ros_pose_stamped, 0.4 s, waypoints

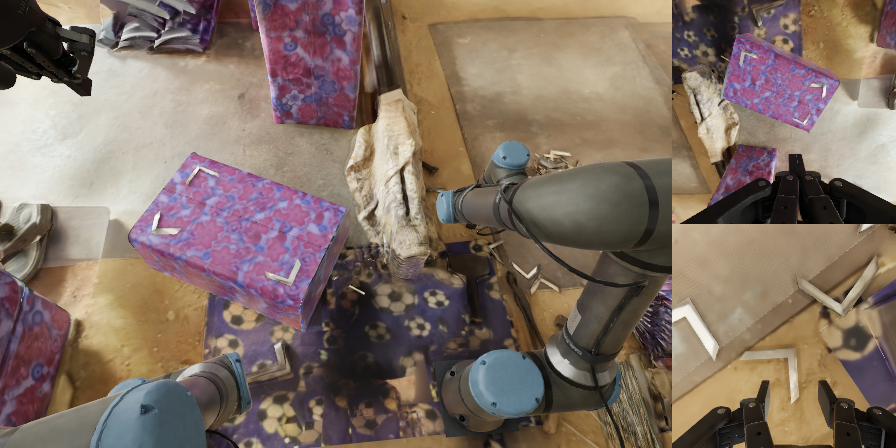R 480 -470 28, 0 -1 -100, -83 56 -1, 50. L 320 250 734, 31 -4 -95, 6 100 -3, 0. Camera -84 -31 1069, 49 -3 -87, -7 -100 -1
right_pose: {position: {x: 0.4799, y: -0.4695, z: 0.0282}, orientation: {x: 0.467, y: -0.884, z: 0.004, w: 0.000}}
right_gripper: {position: 0.0496}
left_pose: {position: {x: 0.3198, y: 0.2501, z: 0.7340}, orientation: {x: 0.026, y: 0.987, z: -0.019, w: 0.155}}
left_gripper: {position: 0.0003}

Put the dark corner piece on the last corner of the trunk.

right_pose: {position: {x: 0.4790, y: -0.4698, z: 0.0089}, orientation: {x: 0.467, y: -0.884, z: 0.011, w: 0.006}}
right_gripper: {position: 0.0497}
left_pose: {position: {x: 0.3199, y: 0.2503, z: 0.7339}, orientation: {x: 0.026, y: 0.987, z: -0.018, w: 0.155}}
left_gripper: {position: 0.0004}
